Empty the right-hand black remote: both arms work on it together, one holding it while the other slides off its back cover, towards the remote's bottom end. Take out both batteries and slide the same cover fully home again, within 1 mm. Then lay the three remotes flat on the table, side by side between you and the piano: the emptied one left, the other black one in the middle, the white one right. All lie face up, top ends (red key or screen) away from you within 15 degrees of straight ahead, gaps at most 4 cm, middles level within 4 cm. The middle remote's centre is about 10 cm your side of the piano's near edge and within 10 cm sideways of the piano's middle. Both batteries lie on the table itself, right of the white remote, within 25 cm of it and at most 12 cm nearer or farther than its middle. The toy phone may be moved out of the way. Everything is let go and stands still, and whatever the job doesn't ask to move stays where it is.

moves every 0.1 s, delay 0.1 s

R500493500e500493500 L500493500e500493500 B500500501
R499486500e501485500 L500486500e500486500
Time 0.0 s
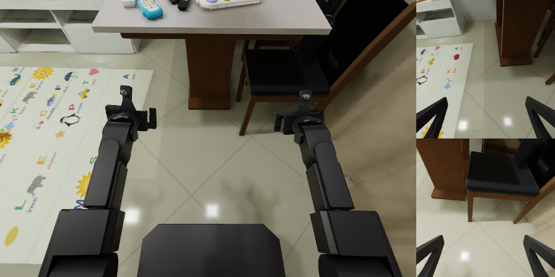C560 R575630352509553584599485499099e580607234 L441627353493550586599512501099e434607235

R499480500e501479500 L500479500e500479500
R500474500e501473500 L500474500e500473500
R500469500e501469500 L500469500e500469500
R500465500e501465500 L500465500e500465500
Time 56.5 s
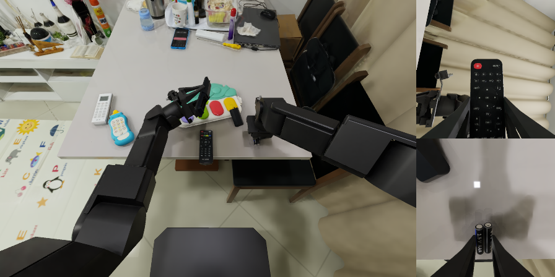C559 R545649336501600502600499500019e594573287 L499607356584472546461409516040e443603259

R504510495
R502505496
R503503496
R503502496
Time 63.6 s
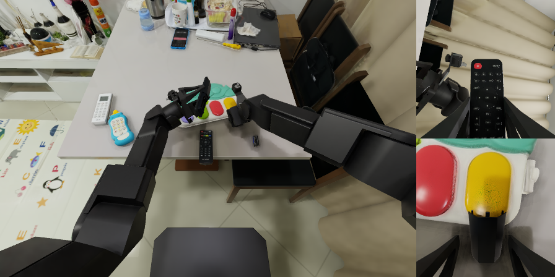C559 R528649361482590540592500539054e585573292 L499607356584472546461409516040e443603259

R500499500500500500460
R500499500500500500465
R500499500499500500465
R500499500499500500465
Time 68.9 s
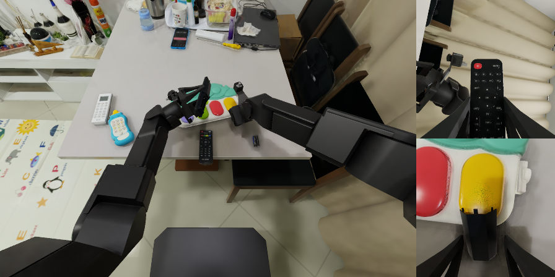C559 R531649361485590541592498538050e586572291 L499607356584472546461409516040e443603259

R492498499503496493500
R487495500502496497500
R485493501
R488491503
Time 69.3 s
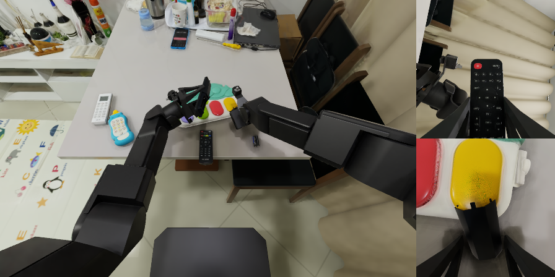C559 R532651360492590543591489540050e585572292 L499607356584472546461409516040e443603259

R491492503
R490492503
R492494502
R495496501
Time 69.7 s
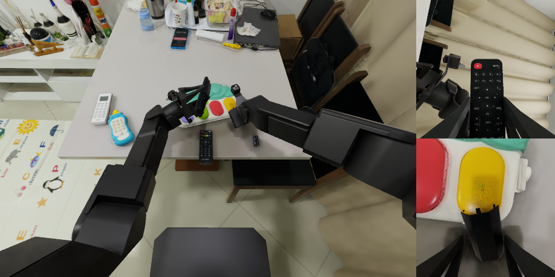C559 R530650361491590543591490541050e584572292 L499607356584472546461409516040e443603259

R498499499
hold
hold
R500499500500500500460
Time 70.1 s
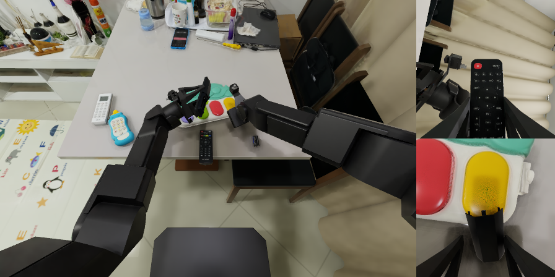C559 R529649361490590543591490541050e584572293 L499607356584472546461409516040e443603259

R500499500500500500460
R500499500500500500464
R500499500500500500466
R500499500500500500466
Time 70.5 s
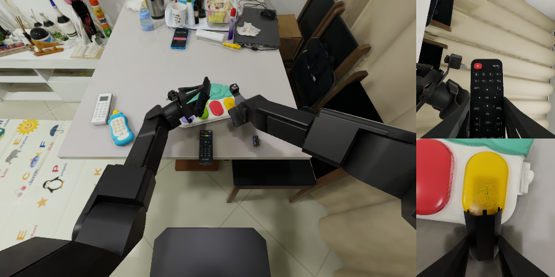C559 R529649361491590543591490541035e584572293 L499607356584472546461409516040e443603259

R500499500500500500466
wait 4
R499497498499506499490
R497496495498511498490
R489498492497510499490
R488502491497509499490
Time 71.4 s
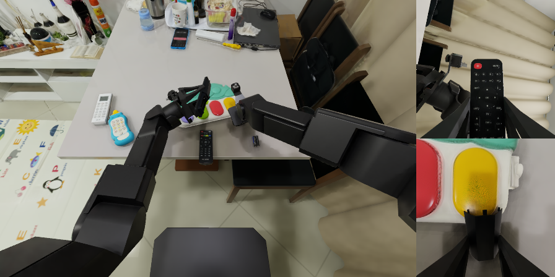C559 R530649360498591542594487531035e582572293 L499607356584472546461409516040e443603259

R494502494498506500490
R499505495498503500490
R505508495498503499490
R504508495498503500490
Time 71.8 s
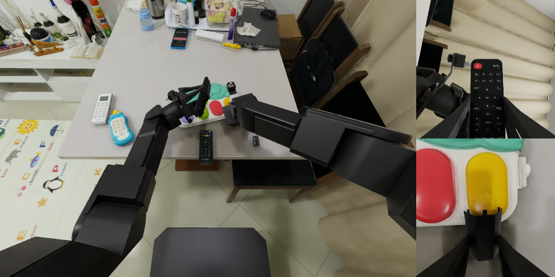C559 R527647360501591541596487525035e578573294 L499607356584472546461409516040e443603259

R504508495
R506509495498502499528
R507509495498502499528
R507509495498502499524
